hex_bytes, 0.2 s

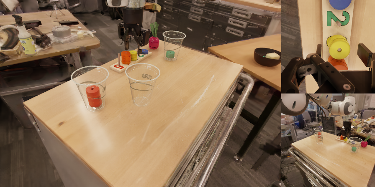R -21 300 669, 1 100 1, 80 0 -60, 64. Camera 348, 2 62 79, 100 -4 0

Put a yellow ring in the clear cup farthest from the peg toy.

7F57FC80380080080043D
